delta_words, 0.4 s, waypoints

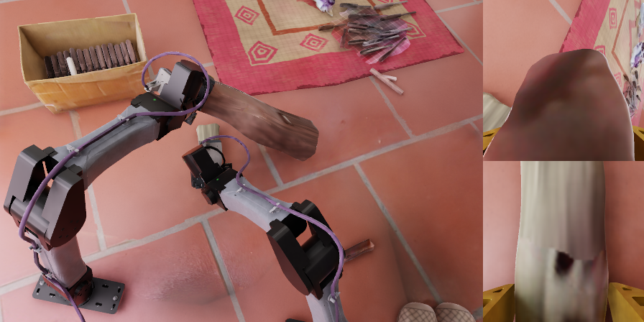R 4 839 381, -4 80 59, 99 -4 11, 61. L -43 667 522, 20 63 75, 44 -74 51, 74. Camera 865, 10 89 44, 99 -11 0

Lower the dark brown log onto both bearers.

R left 10 down 2 away 16 tipaway 2 ccw 1 tipleft 1 open 32 L left 1 down 3 tipnear 1 tipleft 1 close 34
